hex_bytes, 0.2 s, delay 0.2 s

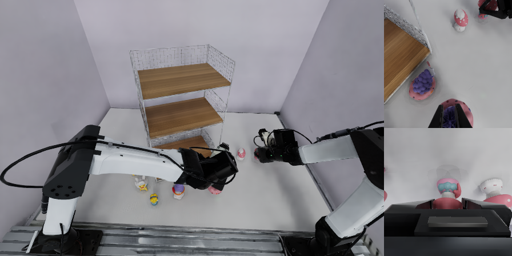R 336 620 533, -17 73 66, -97 -1 -24, 38. L 105 539 368, 37 71 60, 85 0 -52, 13. Camera 672, 2 66 75, 100 -2 0

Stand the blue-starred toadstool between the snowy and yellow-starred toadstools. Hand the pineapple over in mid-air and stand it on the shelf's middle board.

7F27FD8037FE7EF7F9FED8008008007FC8057FCFFF
